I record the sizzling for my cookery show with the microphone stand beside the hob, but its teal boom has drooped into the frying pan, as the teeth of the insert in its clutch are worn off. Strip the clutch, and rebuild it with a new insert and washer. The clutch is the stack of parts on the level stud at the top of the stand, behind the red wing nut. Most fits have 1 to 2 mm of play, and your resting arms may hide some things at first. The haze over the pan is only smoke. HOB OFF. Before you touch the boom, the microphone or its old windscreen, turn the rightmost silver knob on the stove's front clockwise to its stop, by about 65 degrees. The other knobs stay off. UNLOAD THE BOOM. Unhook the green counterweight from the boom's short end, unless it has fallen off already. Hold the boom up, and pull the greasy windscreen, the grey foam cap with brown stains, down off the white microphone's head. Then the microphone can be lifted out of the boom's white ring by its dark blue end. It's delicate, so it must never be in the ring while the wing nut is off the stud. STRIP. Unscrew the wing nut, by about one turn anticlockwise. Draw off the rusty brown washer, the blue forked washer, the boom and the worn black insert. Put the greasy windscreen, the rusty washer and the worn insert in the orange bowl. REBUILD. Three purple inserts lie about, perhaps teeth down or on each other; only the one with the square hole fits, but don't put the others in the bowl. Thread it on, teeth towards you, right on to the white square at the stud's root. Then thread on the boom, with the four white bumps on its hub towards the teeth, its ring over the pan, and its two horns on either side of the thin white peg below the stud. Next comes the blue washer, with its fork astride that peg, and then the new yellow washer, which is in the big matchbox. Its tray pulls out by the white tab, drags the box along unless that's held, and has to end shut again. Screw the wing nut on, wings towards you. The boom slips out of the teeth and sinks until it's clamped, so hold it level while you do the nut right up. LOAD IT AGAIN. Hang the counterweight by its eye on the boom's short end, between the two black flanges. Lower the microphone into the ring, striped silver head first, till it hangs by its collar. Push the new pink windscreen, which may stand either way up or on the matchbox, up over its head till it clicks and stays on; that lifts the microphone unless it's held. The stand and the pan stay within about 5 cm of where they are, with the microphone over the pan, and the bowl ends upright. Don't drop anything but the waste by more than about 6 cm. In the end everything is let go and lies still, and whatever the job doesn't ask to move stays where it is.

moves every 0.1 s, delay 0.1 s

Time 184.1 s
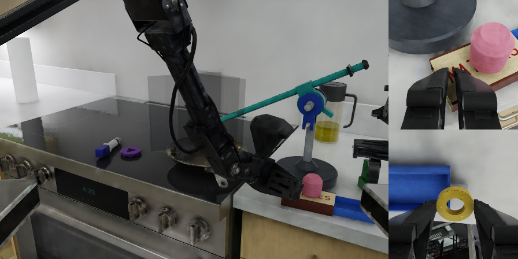C519 R596590401500600499592500461036 L551591422570546555562500422005

R529501486 L498504498
R517506493 L498504498
R507511497 L498503499
R500517496 L498504498
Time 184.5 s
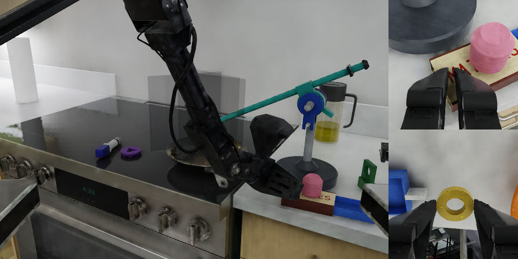C519 R604591398500600500592500460036 L551591422570546555562500422005

R499519498 L498504498
R499513500 L498504498
R499506501 L498504498
R492503505 L499503498
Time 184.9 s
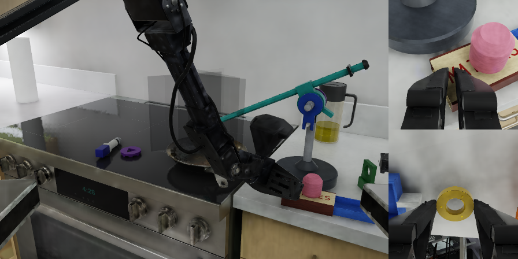C519 R604595397500600499592500460036 L551591422570546555562500422005

R484502509 L498504498
R478501512 L499503498
R474502513 L499503498
R474502512 L498504498
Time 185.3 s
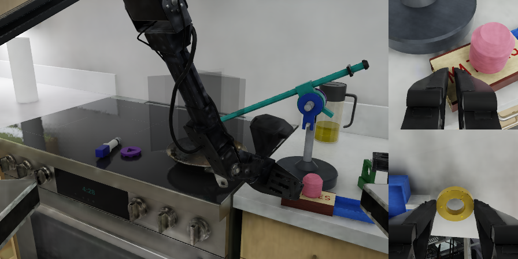C519 R598595400500600500591500459036 L551591422570546555562500422005

R474502512 L498503498
R474501512 L498504498
R474502511 L498504498
R475502511 L498503499
